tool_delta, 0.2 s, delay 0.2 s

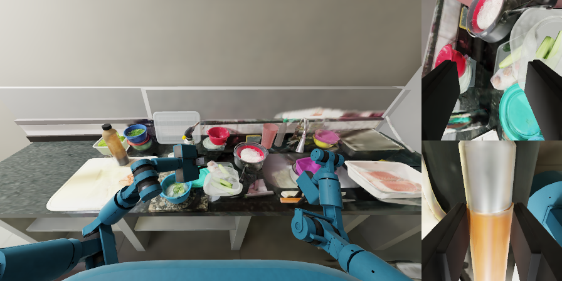R 488 709 448, -18 98 0, 2 0 -100, 26. L -27 462 481, 57 52 63, 12 71 -70, 43. Base. Camera 763, 1 58 81, 100 -1 0

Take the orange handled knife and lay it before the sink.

R503497517500500500474 L500500500500500500501 B500500500
